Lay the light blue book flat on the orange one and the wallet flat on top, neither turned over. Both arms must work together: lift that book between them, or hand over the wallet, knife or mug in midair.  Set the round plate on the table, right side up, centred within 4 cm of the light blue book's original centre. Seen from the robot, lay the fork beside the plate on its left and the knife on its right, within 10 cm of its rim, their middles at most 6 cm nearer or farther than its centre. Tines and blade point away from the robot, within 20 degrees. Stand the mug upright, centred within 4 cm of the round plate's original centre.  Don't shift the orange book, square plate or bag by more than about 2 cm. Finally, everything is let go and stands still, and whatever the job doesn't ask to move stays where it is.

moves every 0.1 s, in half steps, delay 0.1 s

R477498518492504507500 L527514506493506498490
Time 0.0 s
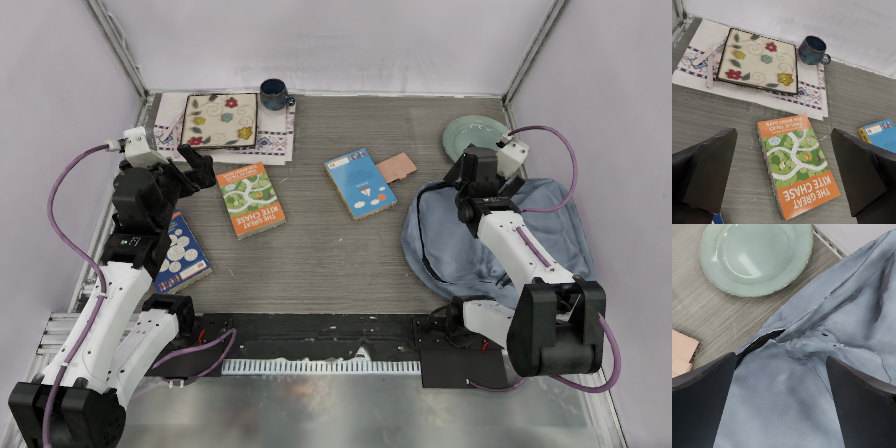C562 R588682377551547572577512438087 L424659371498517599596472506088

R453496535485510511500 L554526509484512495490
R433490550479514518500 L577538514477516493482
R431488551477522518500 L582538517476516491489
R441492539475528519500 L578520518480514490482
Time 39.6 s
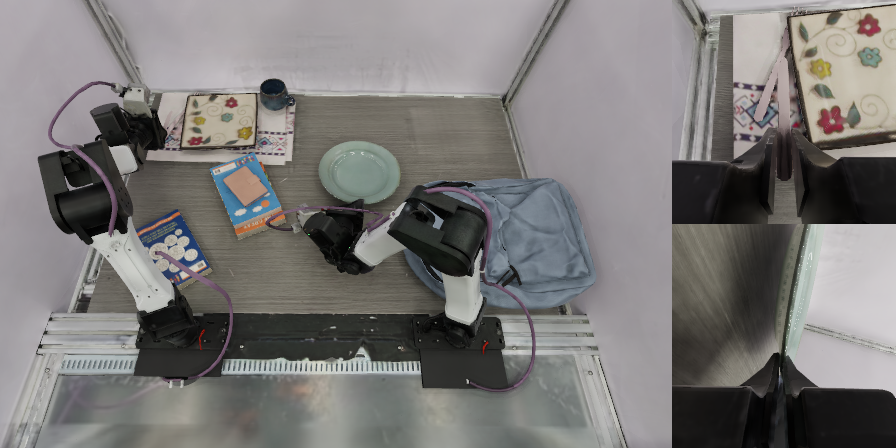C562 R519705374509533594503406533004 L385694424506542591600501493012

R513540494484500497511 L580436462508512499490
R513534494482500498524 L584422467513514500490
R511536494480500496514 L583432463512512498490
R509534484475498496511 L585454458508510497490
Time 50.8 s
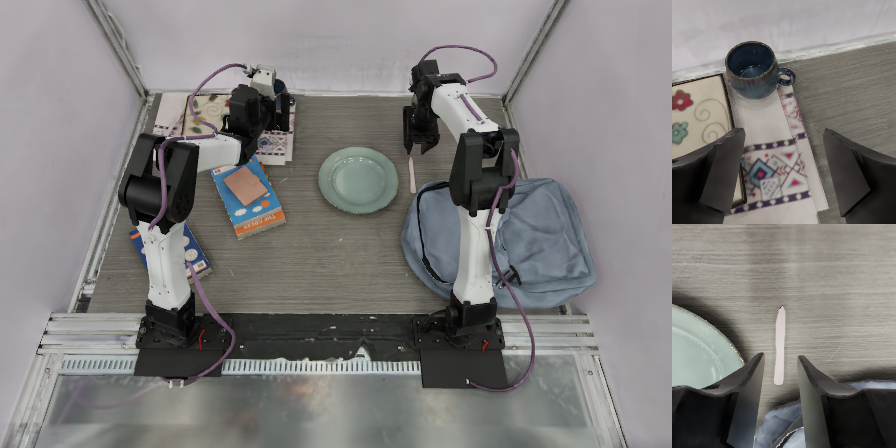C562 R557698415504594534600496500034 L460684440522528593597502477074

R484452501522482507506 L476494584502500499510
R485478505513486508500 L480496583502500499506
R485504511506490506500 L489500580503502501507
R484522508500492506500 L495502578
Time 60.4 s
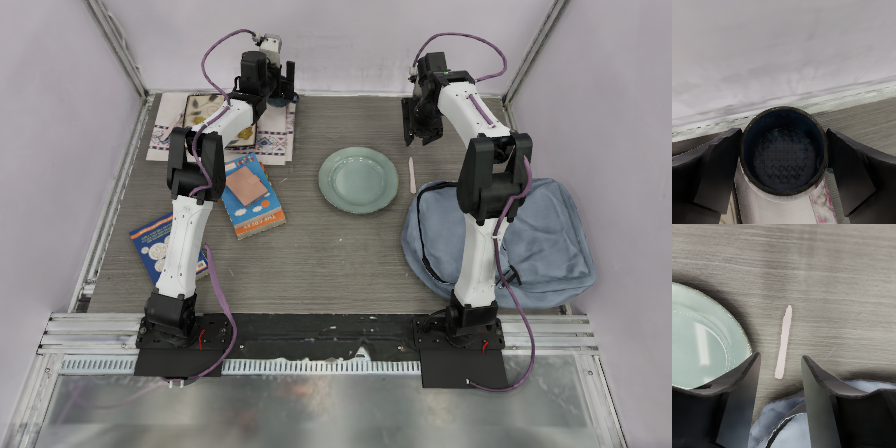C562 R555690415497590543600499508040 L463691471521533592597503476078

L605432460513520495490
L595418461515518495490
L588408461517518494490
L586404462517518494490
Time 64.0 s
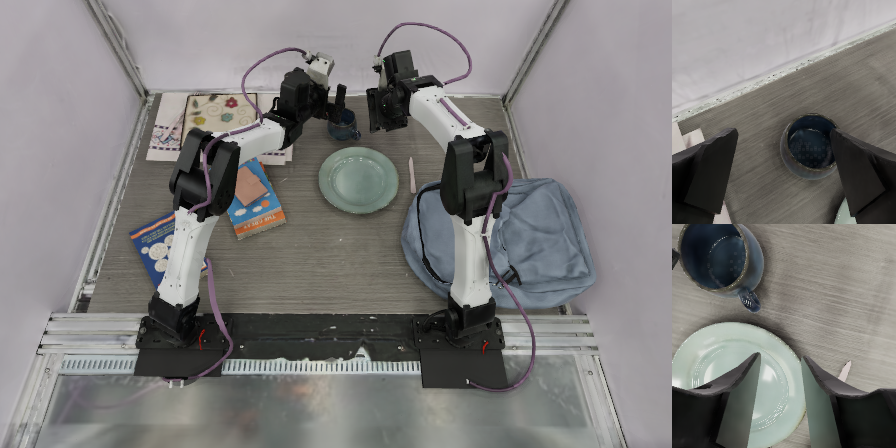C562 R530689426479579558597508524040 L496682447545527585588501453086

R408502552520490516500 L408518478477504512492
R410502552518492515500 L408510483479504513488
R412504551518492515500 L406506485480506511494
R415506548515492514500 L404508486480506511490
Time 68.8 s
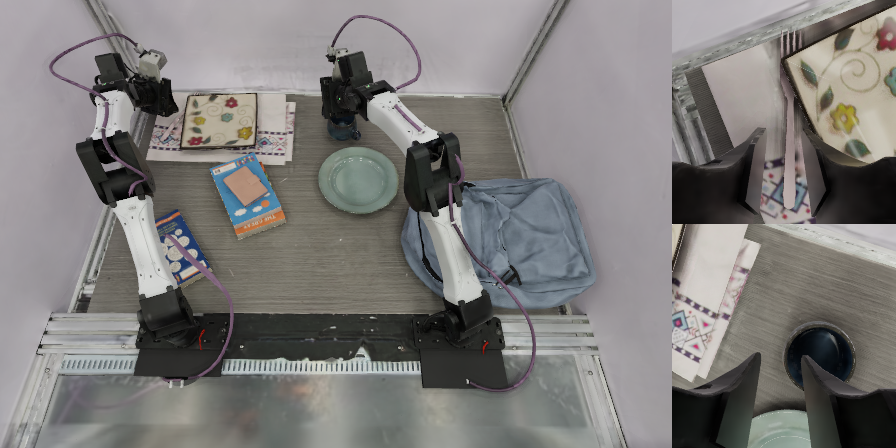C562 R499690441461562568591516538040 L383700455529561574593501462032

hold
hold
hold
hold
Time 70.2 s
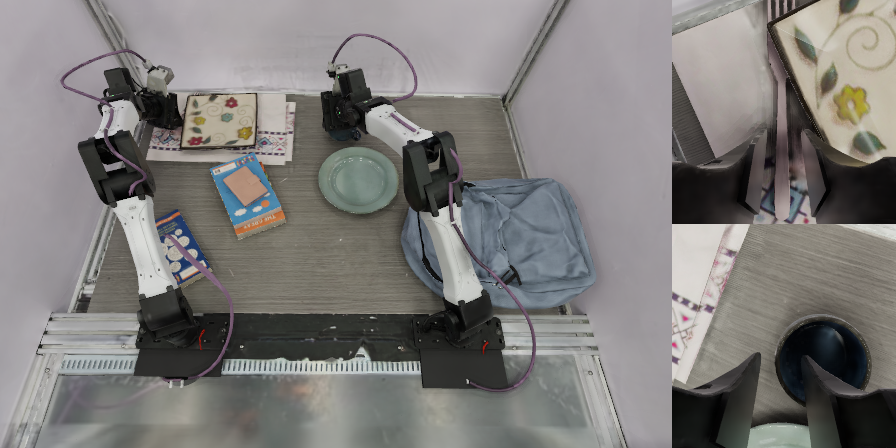C562 R499701440461562568591516538040 L384711453530564571592499461032

R495524498 L501526497
R496522495497500497460 L504524492
R496520493495500498460 L503524490
R496520493495500498472 L502522489494498502468
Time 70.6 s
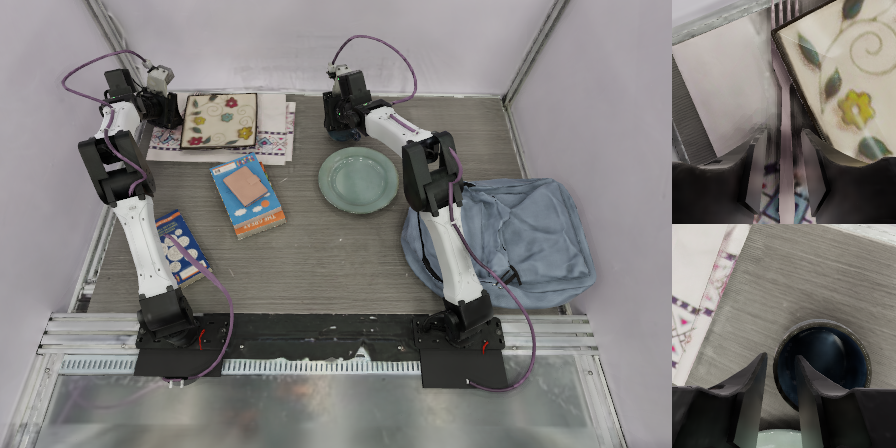C562 R499701441461560570591515538018 L383711454530562572592501461032

R497520492495500498493 L502522489494498502468
R497520492495500498493 L502522489494498502479
R497518491495500498493 L502520489494496502491
R497490491495498498493 L502520489494496502491
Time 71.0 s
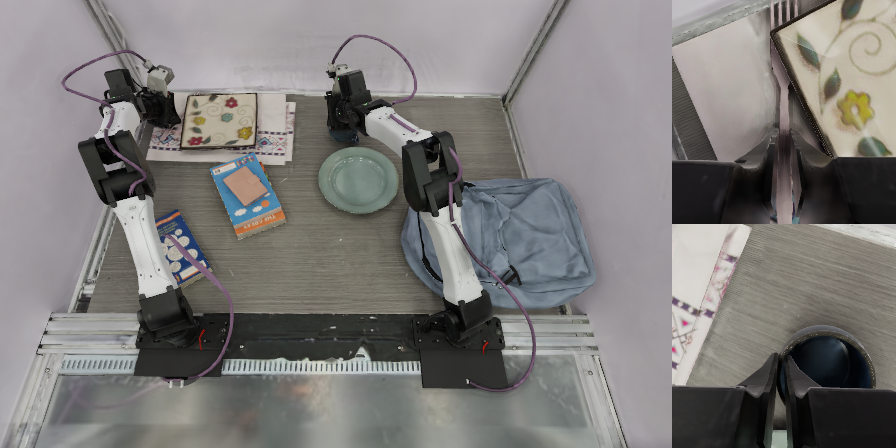C562 R499701441461560570591515538007 L384711454531562572592501460010

R496462493495498498493 L502520489494496502491
R496434493495498498493 L499516485494480500491
R493406498 L499512484494464500491
R490382508 L494508481491448499491
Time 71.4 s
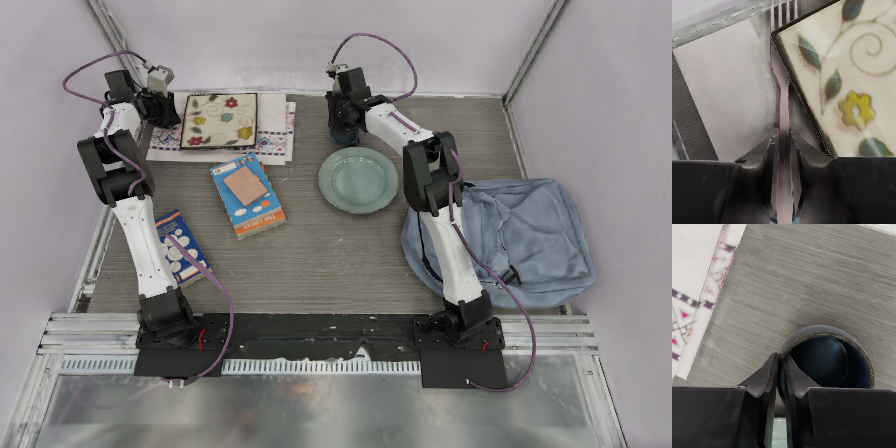C562 R499699439463565566592515537007 L383711454529561574592502462010

R487374513508500504493 L493506486491438499491
R488412508505500502493 L490502489491436499491
R491456505 L483498487492434501491
R491504499 L480494484492442501491
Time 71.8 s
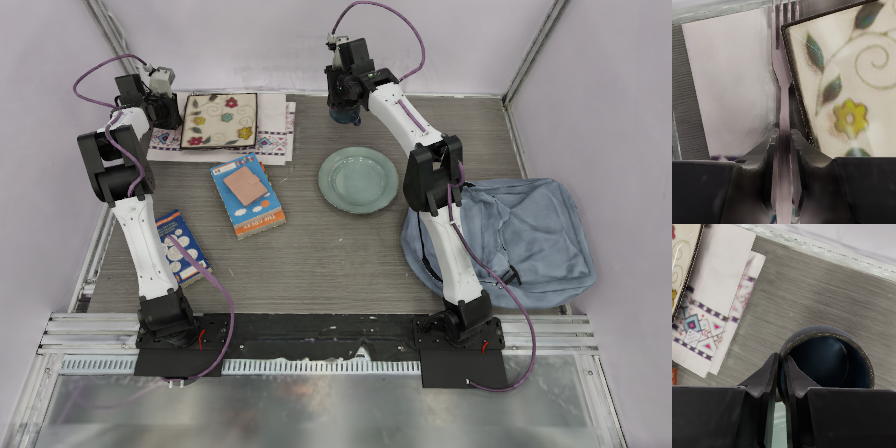C562 R499680441461561569591515538007 L385711452514562578598501482010

R493526498 L477490482494450500491
R491516503 L480478479494464500491
R486500509 L482464477496476499491
R487488513508498504493 L485442475496482501491
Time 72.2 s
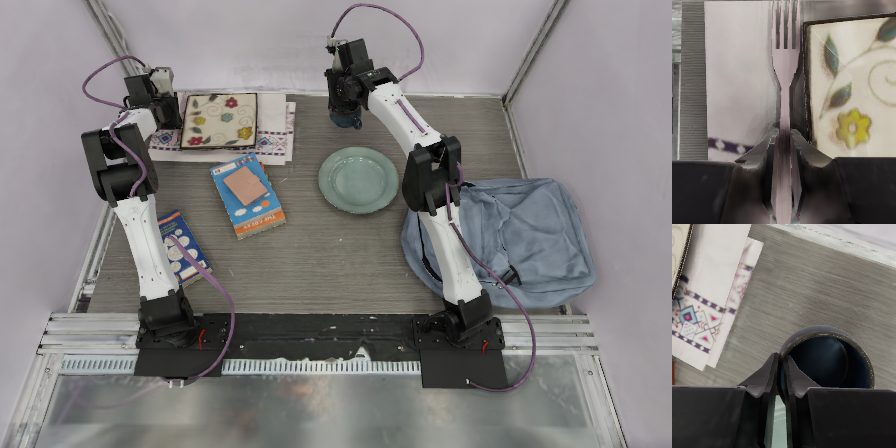C562 R499684439463565566592515537007 L385711451500563578600501499010

R489482512510500505493 L490426476498488501491
R493480511508500504493 L494414481500490500491
R498482511508500504493 L494408487503492501491
R498486507505500502493 L496408493507494502491
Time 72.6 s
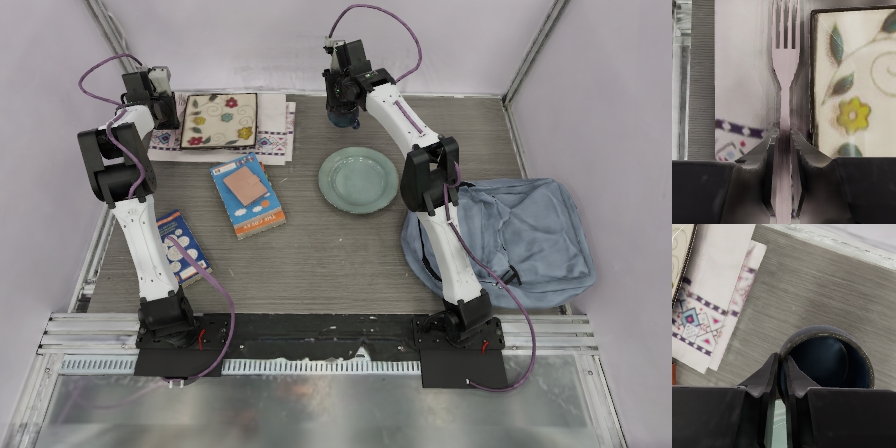C562 R498683440462564567591515538007 L384708447497567574600501503010

R498490507 L496412499507494502491
R501492504 L493412504510494503491
R501494502 L494412506511494502491
R501494502 L491406511514494504491
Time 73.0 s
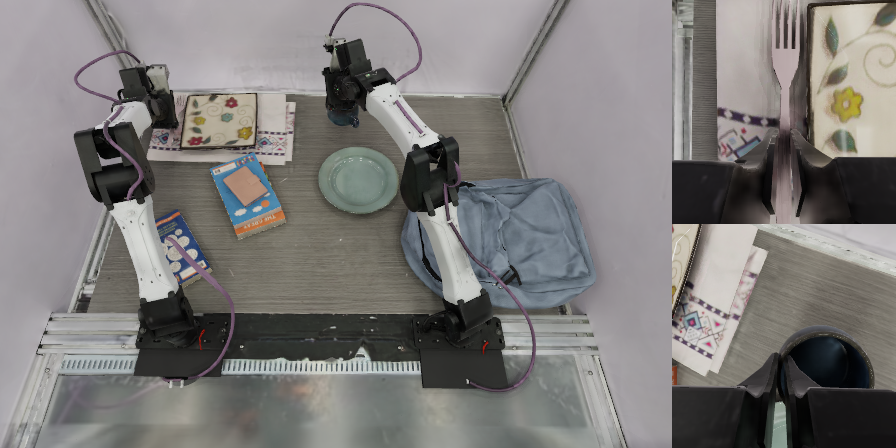C562 R498683441461563568591515538007 L385706445497569572600500503010

R503496501 L490398514516494503491
R503496501 L491394516516494505491
L489398518518494504491
L489404518518494504491
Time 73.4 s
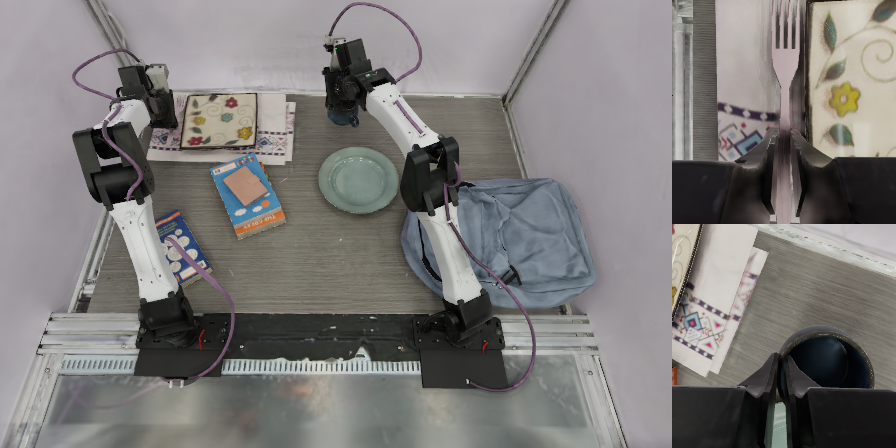C562 R497682441461563568591515538007 L385704444498570571600500503010

L489410518516494505491
L489414518516494505491
L489416518516494503491
L491420518516494503491
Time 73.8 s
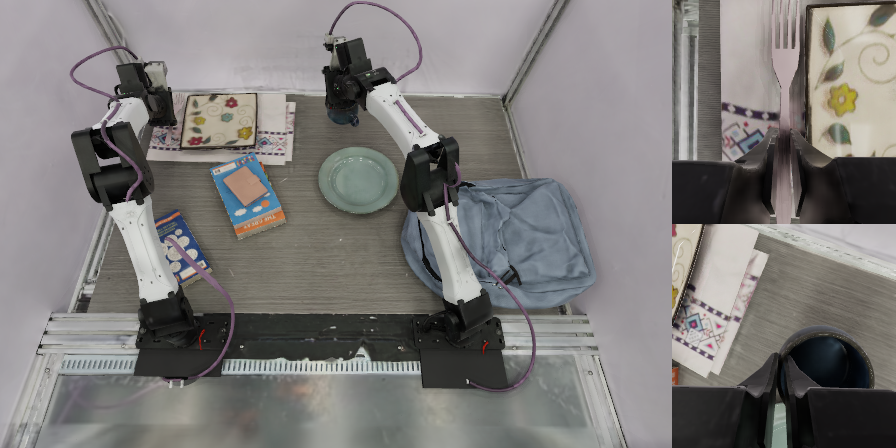C562 R497682441461562568591515538007 L385702444497570572600501504010

L494440513513496502491
L496472506507498502491
L500506500
L500526500
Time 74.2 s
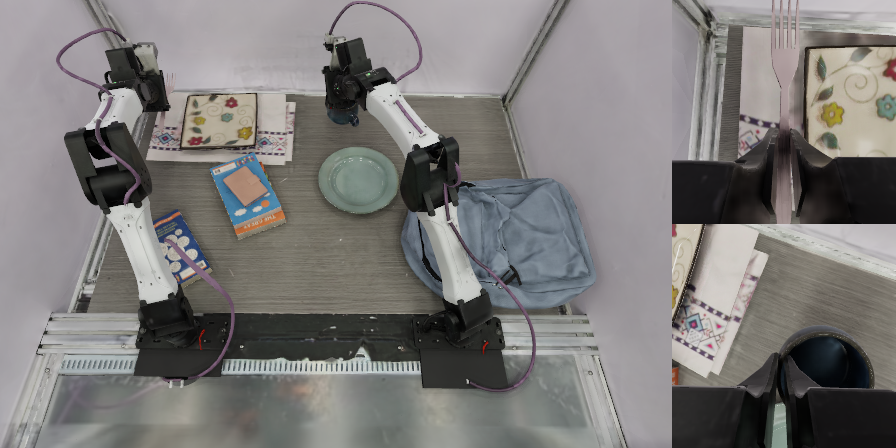C562 R497682441461562568591515538007 L384689446494563577600502506010

L500528500
L500526500
L500526500
L500526500
L502524499
L502524499
L502522499
L501518497
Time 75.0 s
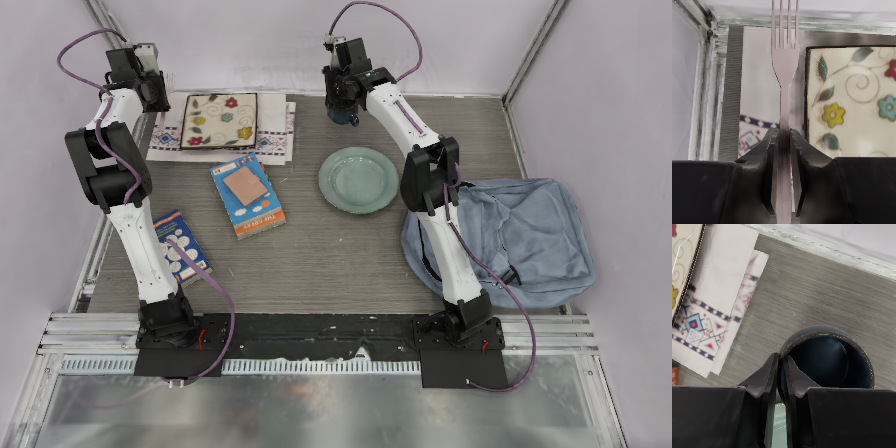C562 R497682441461562568591515538007 L384690446494563577600502506010

L501512497
L501504497
hold
hold
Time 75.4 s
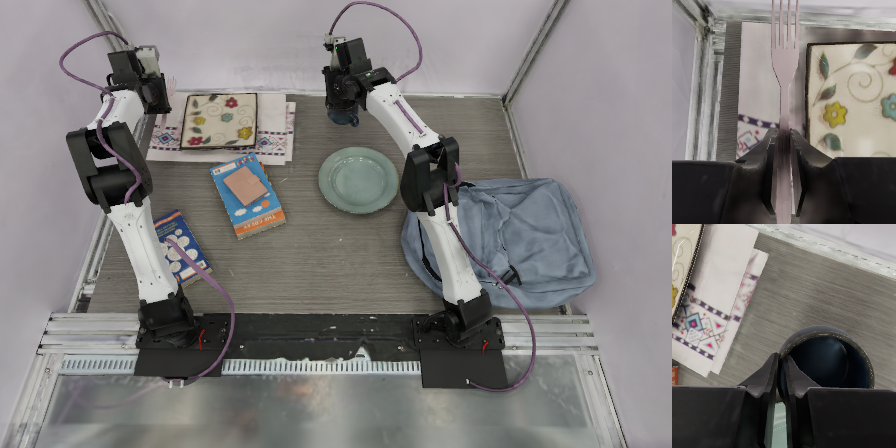C562 R497682441461562568591515538007 L384692446494564577600502506010

hold
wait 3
R529500499500506500493 L525492487
R558500497500512500493 L552484474499502503491
R585500494500518500493 L573476460499502504491
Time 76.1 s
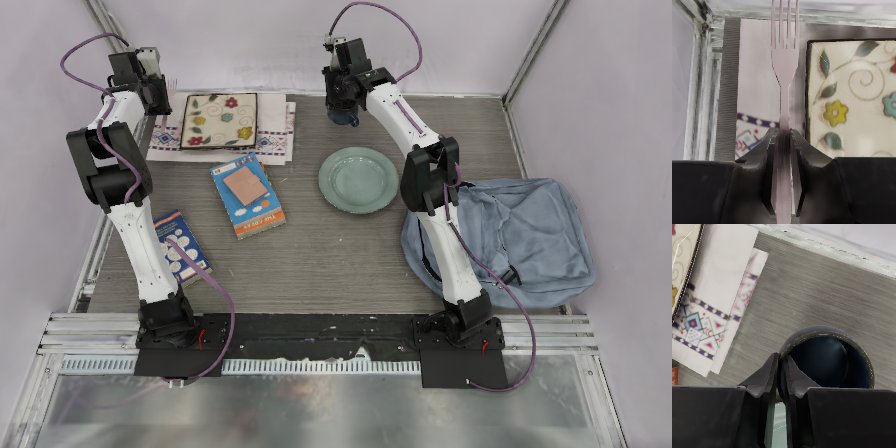C562 R498684440462563567591515538007 L384695445494566575600502506010

R605474498505522502493 L586440462506504506491
R609436511516524505493 L588408472517502507491
R606418519522524507493 L579398477522500507491
R598420515523524507493 L571414474519498506491
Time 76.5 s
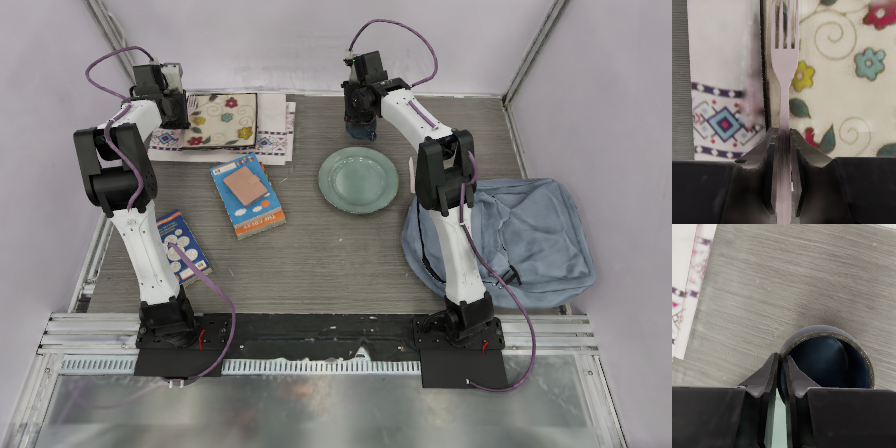C562 R513691438469570565595515528007 L398697437497570572600503501010

R594436510519524506493 L572436469515496506491
R596456503514524504493 L575454466510496505491
R598464502511524502493 L577458465510496505491
R602466503511524501493 L577456465511494502491
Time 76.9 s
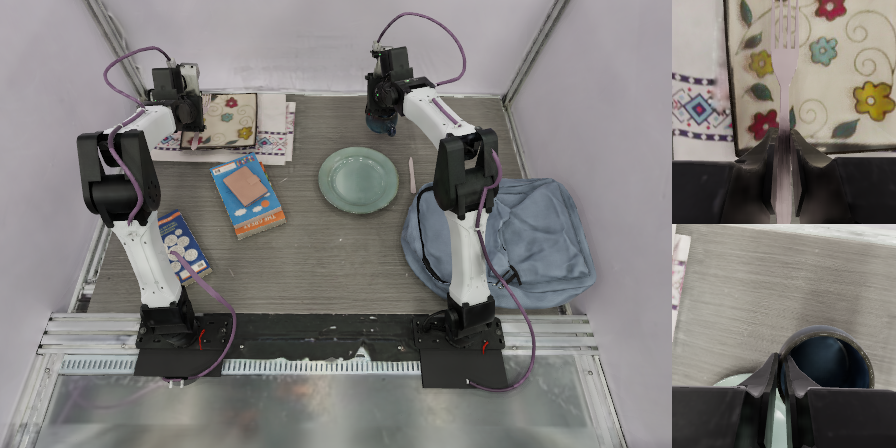C562 R526686439476566571597516519007 L410694431497568573600506499010

R604462501511524501493 L575452466513494502491
R604460501513522500493 L572450465513494502491
R603462499513522500493 L573450467513494502491
R601466497513522500493 L572454465511494502491
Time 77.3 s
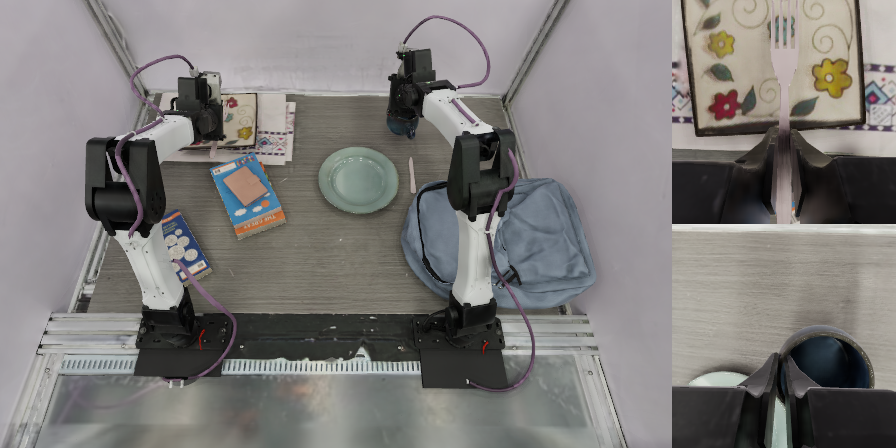C562 R541686439483566573598516508007 L424693424497568573600507497010

R601472497513522500493 L574458464511492502491
R601478497511520501493 L574462462511492502491
R601482497511520501493 L572462463511492502491
R601484497510520499493 L571464461511492501491
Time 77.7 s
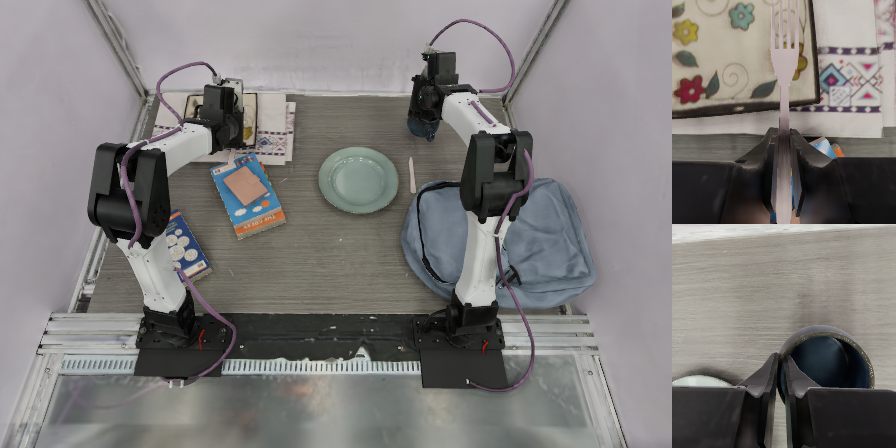C562 R556687439491566575599515498007 L437693418497567574599510496010

R597488494510518499493 L570462463511490501491
R593488494510516499493 L569464462511490501491
R593488494512516498493 L569464460509490501491
R594488496512516498493 L567470456507490502491
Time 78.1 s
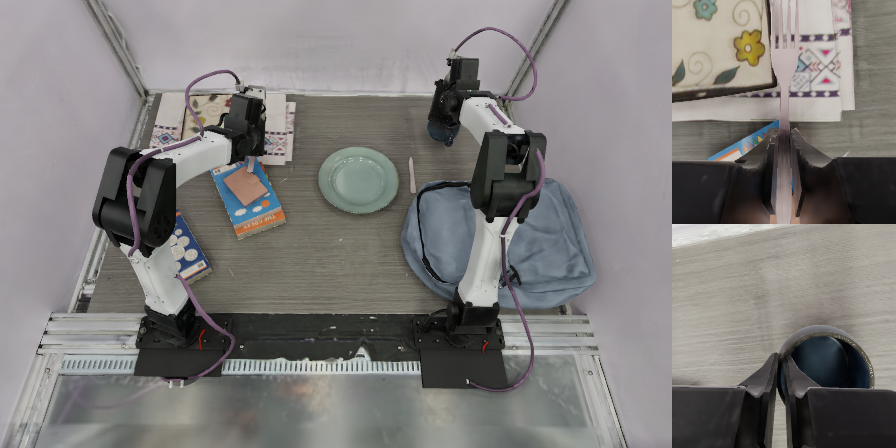C562 R571690439499566575598515488007 L451692412497566575599511495010

R594488496512514498493 L565472455505490502491
R594488496512514498493 L564474451503490503491
R592492496512514498493 L561474450503490503491
R585502496509512497493 L560480452503490503491
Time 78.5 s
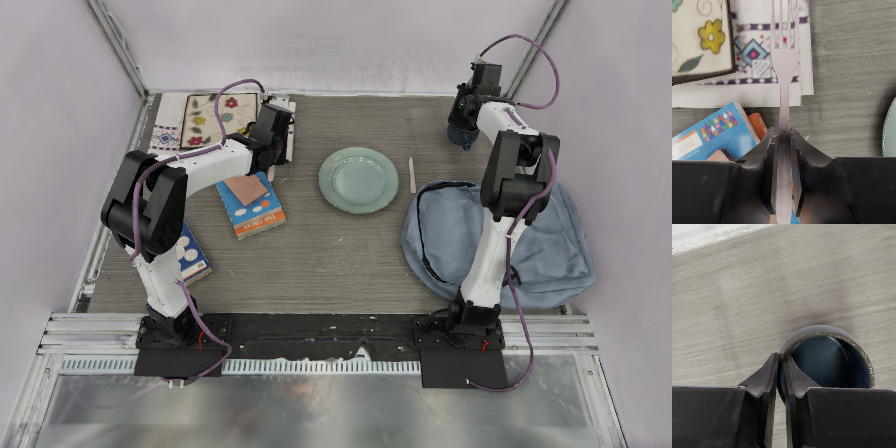C562 R586692438507565576596516478007 L464692405497565576599512493010

R581510496508510497493 L560484458505490502491
R556528498506506498493 L555498464505488502491
R537548498 L555512469505488502491
R516562497 L545530476503488503491
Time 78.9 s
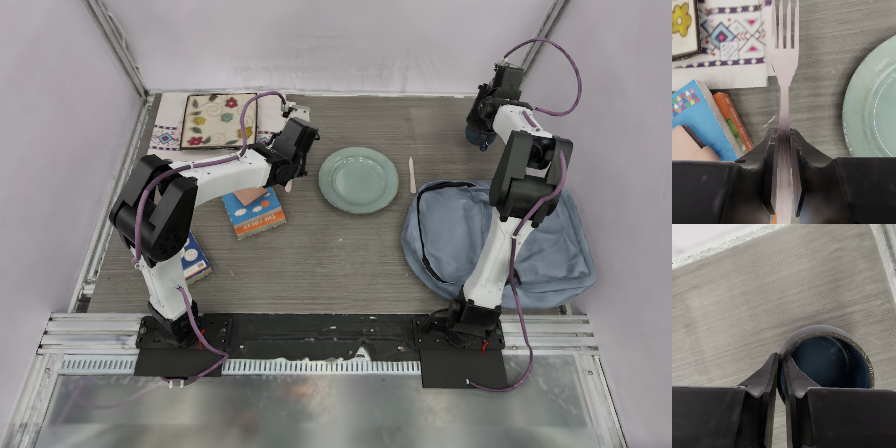C562 R599691438513562577594516471007 L476692398498564576599512493010

R501572497 L540540480503488501491
R499566496 L527538491504488501491
R501556497 L516532499506488500491
R501544497 L506532504508490499491
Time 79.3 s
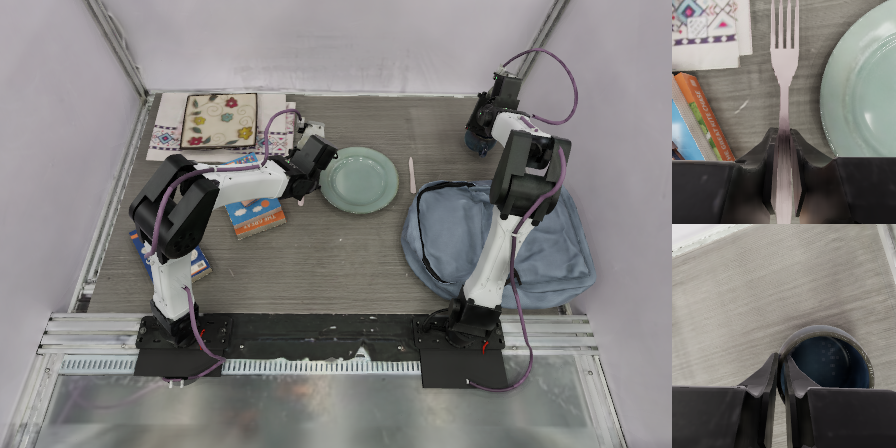C562 R599698438512563577594517471007 L483700393496566575599513493010

R502540499 L498536505506490500491
R501536497 L495542504505492502491
R501532496 L495542504505492502491
R500530494499496498533 L495542504505494502491
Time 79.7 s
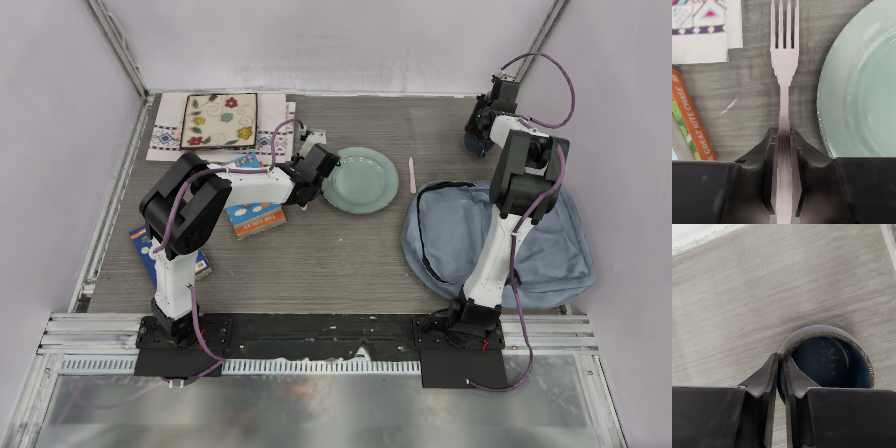C562 R599700438513562578594517471007 L484706393496565576599513495010

R500526494499496498533 L495542504504494501491
R499526492497496499529 L497524503504494501491
R497532486494498500500 L497510503504494501491
R498506482492498501500 L493508498501496504514
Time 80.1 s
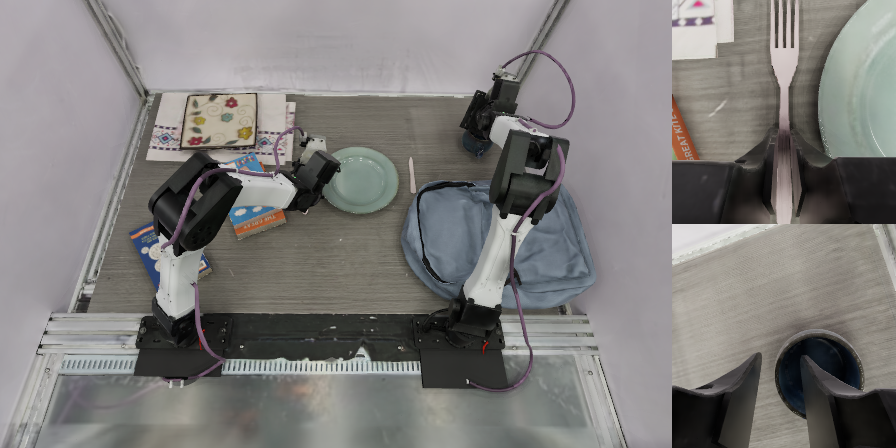C562 R600698440513559580595516472039 L484711394496564577599512496010

R498478482492498501500 L492506496499496504511
R497452478492498501500 L492476494499496504510
R496428476492498501500 L492448494499496504500
R493420462494498500510 L492420494499496504500
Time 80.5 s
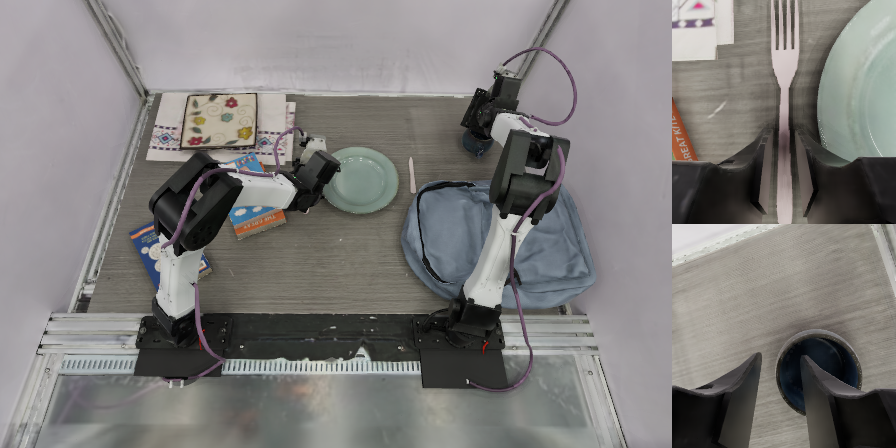C562 R600696440513560579595516472039 L484711394496563577599511496020

R491424450494498500510 L492392494499496504500
R491440436492498501518 L497372497
R491458429490498501511 L498366494504496499500
R490476421488498502518 L494380483504496501514
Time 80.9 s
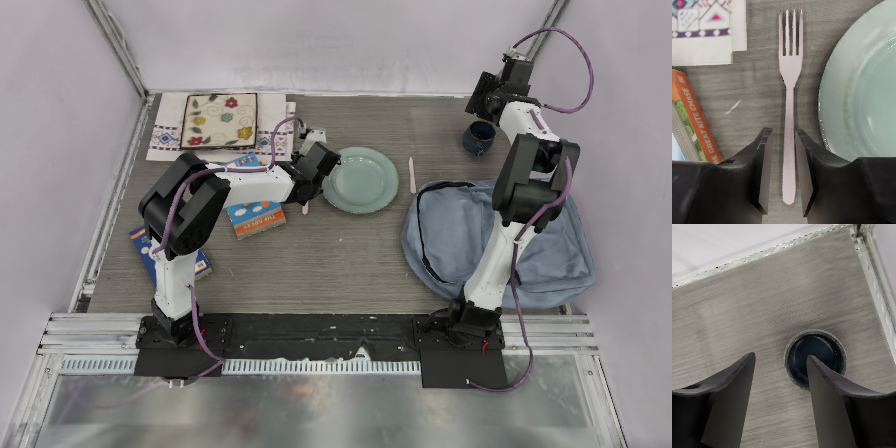C562 R599681437513557581595516473055 L483702394495564576599513496020

R488490415485498501511 L488396472501496504514
R491508431484498501508 L487410468501496504521
R495518449486498503500 L484416472501496504511
R498530465486498503500 L484420478503494503508
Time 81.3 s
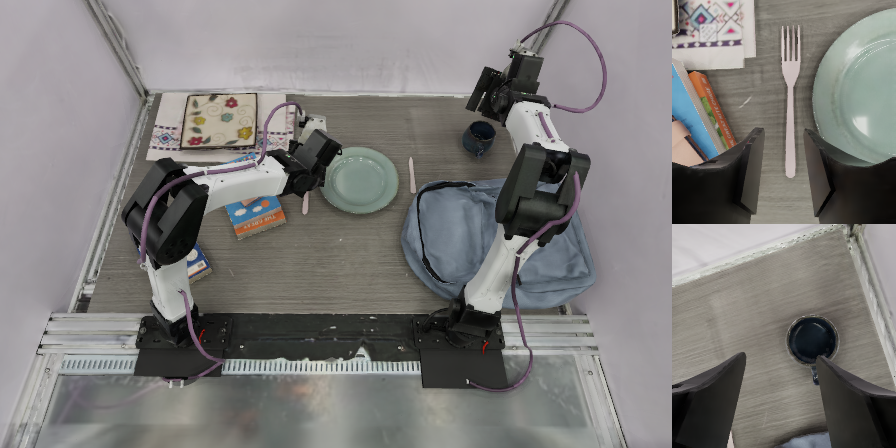C562 R598673431514557581595516473068 L484691391496565576599513495040

R498538469486498503500 L487430486504494501500
R498538469486498503500 L487434487504494501511
R496536470486498503500 L490438489506494500511
R497530473488498502500 L490438489506494500508
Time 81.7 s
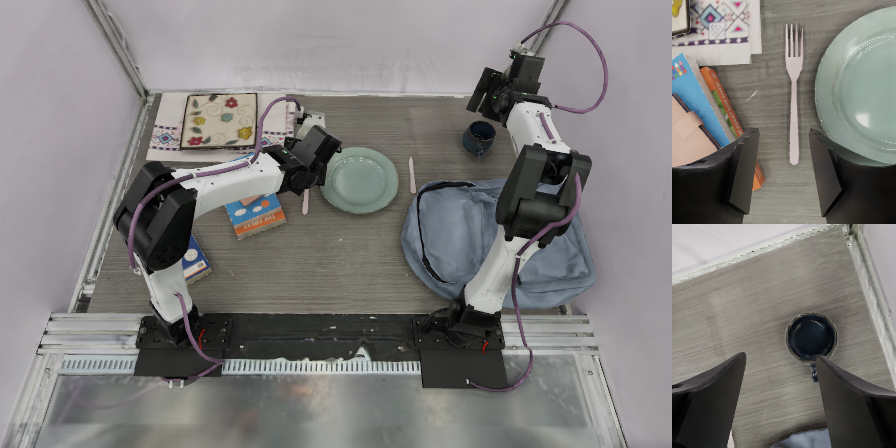C562 R598675429513558580595516473068 L483687388495566575599514495050

R499514484492498501500 L493434492508494499500
R499498492 L491432492508494499500
R499492498 L491432492508494499500
R500490500 L489436493508494499500
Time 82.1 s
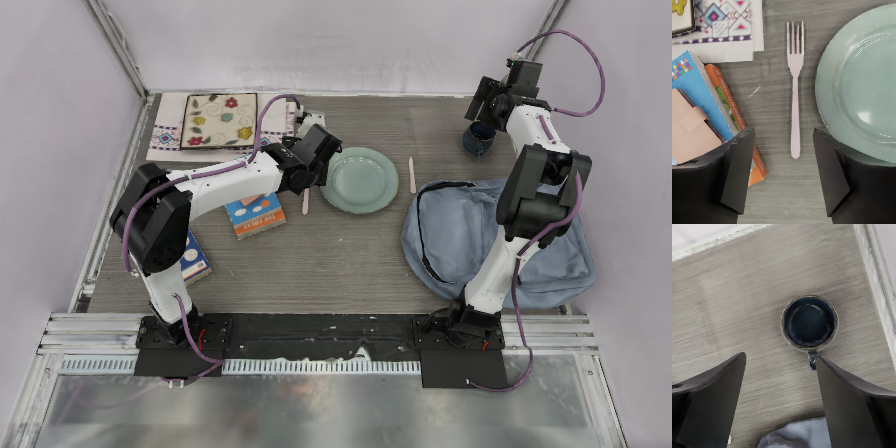C562 R598678426512563577595515473068 L482685387495566575599514495054

R501494502 L490442495508494499500
L491446499508494499500
L492450501508494499500
L494450500508494497500
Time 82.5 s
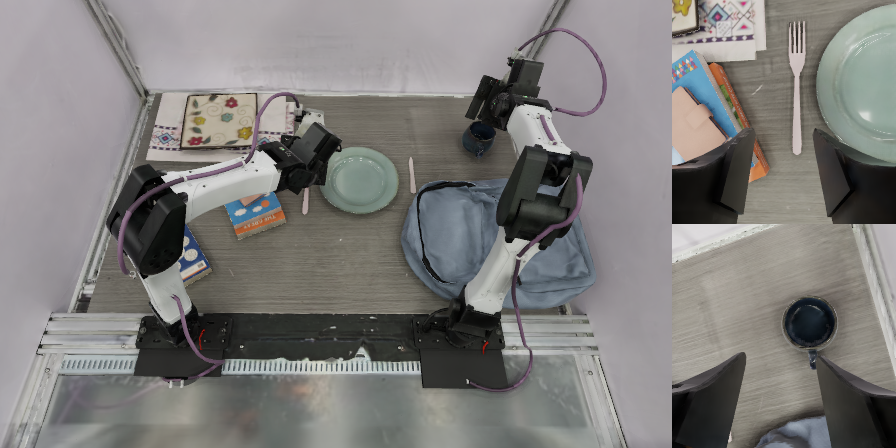C562 R598677426512562577595515473068 L482683386495566575599514495054

L494450502508494497500
L494450502508494497500
L496454501508494497500
L496470499506496500500
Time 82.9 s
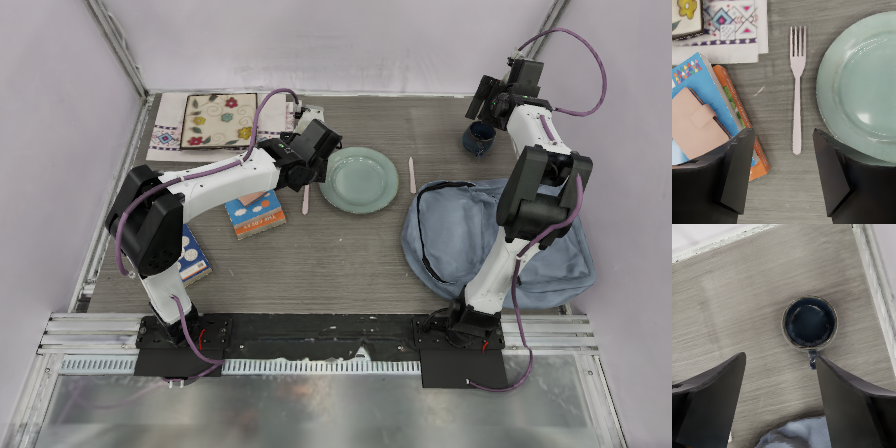C562 R598677426512562577595515473068 L482679386494565576599513496054

L495490498
L495508498
L497512499
L500510500
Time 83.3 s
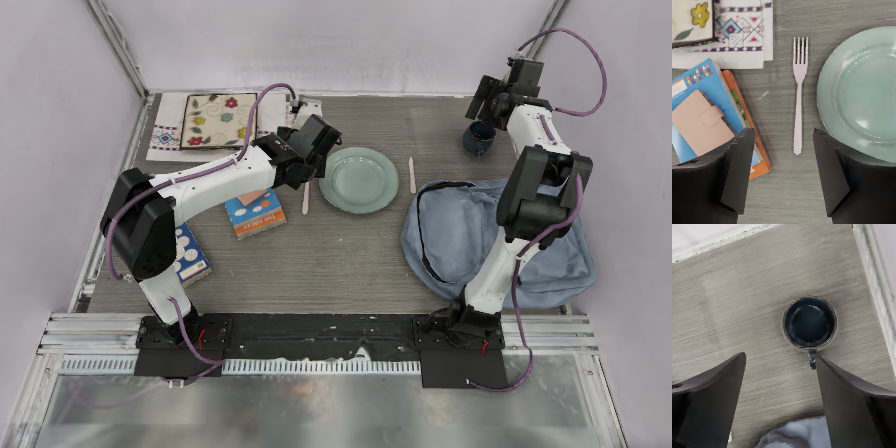C562 R598677426512562577595515473069 L481675386493563578599513498054

L500510500
L501510502
L501510502
L501510502
L500510500
L500510500
L500510500
L500510500
L500508500
L500508500
L500508500
L500506500
L500504500
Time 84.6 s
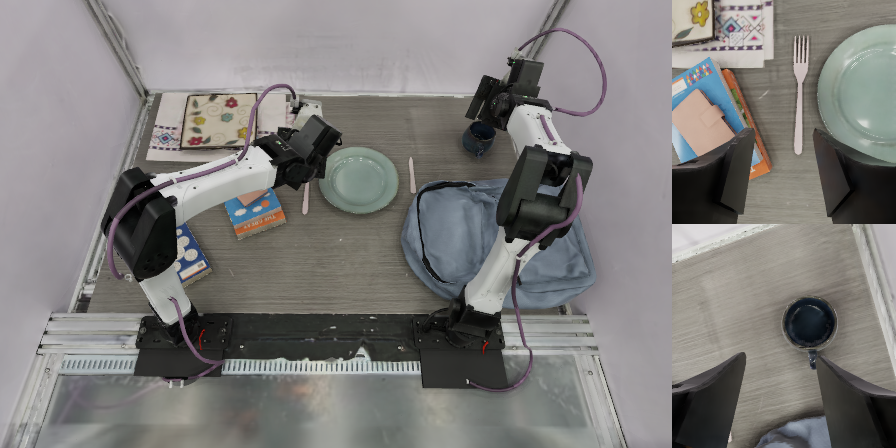C562 R598677426512562577595515473069 L481676386493563577599514498054

hold
hold
hold
hold
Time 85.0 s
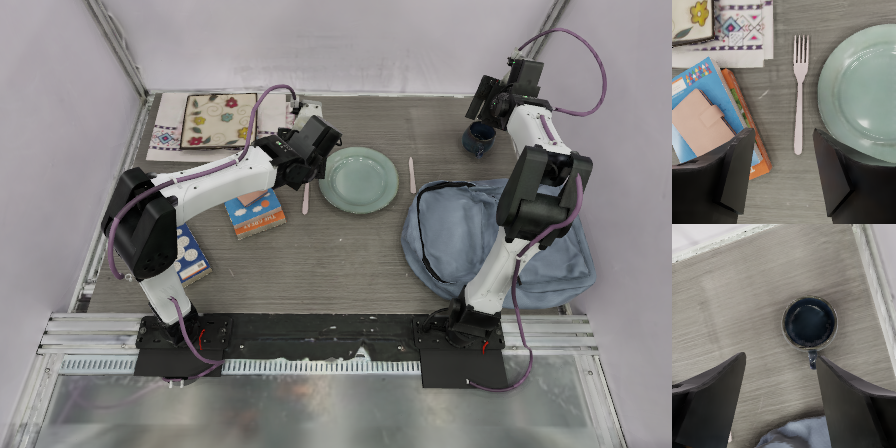C562 R598677426512562577595515473069 L481676386493563577599514498054

done
